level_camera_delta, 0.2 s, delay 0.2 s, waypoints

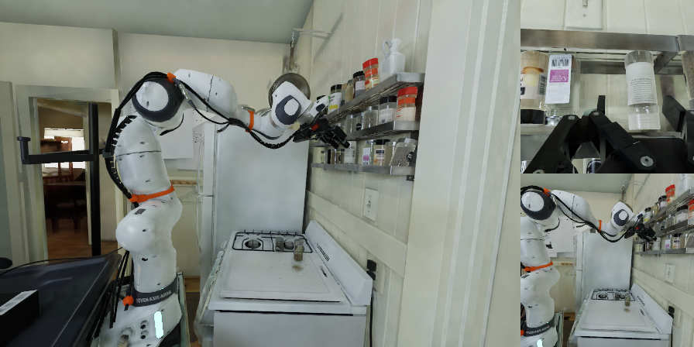R 333 -73 718, 80 58 13, -16 0 99, 64. Camera 506, 0 8 100, 100 -5 0

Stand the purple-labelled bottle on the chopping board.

R502512450500537499501
